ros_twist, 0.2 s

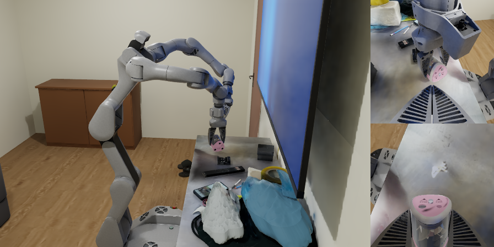R 446 71 71, -1 5 -100, 92 39 1, 76. L 475 188 179, -11 -66 -74, -99 17 0, 0. Base. Camera 455 -1831 887, -10 93 -34, 99 11 0

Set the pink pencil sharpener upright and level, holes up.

right_twist: {linear: {x: 0.013, y: -0.007, z: 0.018}, angular: {x: 0.50, y: 0.20, z: -0.39}}
right_gripper: {position: 0.069}
left_twist: {linear: {x: 0.000, y: 0.000, z: 0.000}, angular: {x: 0.00, y: 0.00, z: 0.00}}
left_gripper: {position: 0.001}
cmd_vel: {linear: {x: 0.000, y: 0.000}, angular: {z: 0.00}}
